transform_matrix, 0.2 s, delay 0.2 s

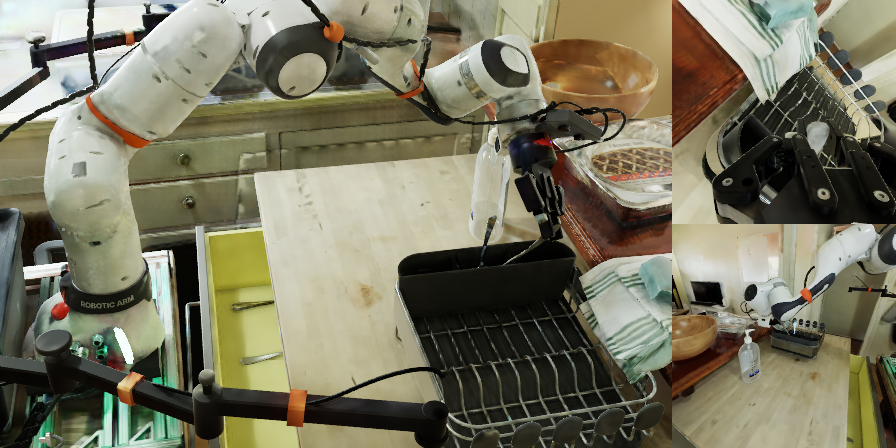R 706 -63 212, 0 -81 -59, -73 -40 56, 23. Camera 139 -1070 1007, 17 80 -58, 98 -20 0
matrix: 0.687 -0.727 -0.001 0.706 -0.429 -0.404 -0.808 -0.063 0.587 0.555 -0.590 0.212; gripper: 0.023

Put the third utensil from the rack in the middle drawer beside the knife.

matrix: 0.649 -0.729 0.217 0.682 -0.364 -0.548 -0.753 -0.059 0.668 0.410 -0.621 0.231; gripper: 0.000
